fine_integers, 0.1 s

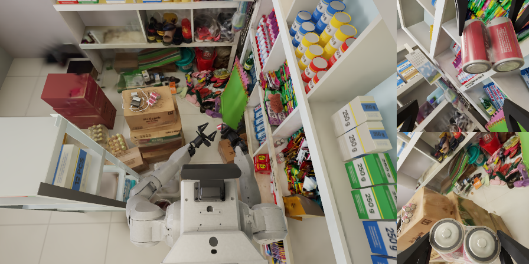R 562 -166 157, 86 25 -45, -15 -72 -68, 66. L 579 -74 109, 61 -71 36, -33 -64 -69, 88. Camera 16 44 1358, 39 -2 -92, -3 -100 1
56225,-16650,15650,-21819,6531,-11749,6558,57904,-7372,10917,11742,-13258,25726,8820

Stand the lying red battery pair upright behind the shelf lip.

54025,-18773,15451,-22375,6840,-12134,5286,57106,-5158,10359,11803,-13318,25693,8934
